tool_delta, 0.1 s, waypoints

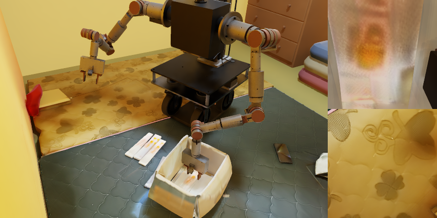R -467 851 1566, -20 96 -21, -98 -20 5, 72. L 168 1175 1075, 1 100 0, -79 1 61, 60. Camera 1210, 0 56 83, 100 0 0

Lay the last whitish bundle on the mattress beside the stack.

R500500500500500500500 L500500501499500501499
